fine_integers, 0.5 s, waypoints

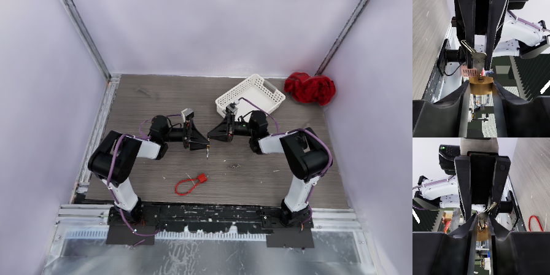R 289 4 173, 9 100 -1, 7 -1 -100, 14. L 248 20 174, 1 -100 -1, 2 -1 100, 29. Camera -138 22 933, 48 0 -88, 1 -100 1
28875,425,17304,-15771,128,-1232,1441,24753,2038,17444,15760,195,-96,2943

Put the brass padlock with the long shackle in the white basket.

28811,463,17283,-15785,343,-1018,0,24749,2040,17439,15761,196,-97,0
